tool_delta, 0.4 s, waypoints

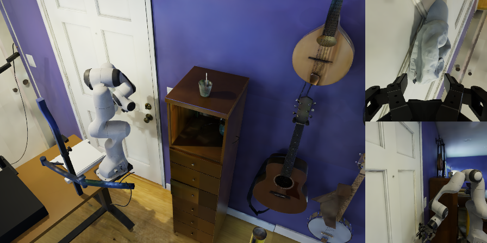R -559 1248 1824, -56 29 78, -68 38 -63, 59. Camera 856, -1 64 77, 100 1 0

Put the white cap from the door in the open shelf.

R508513527505503506500
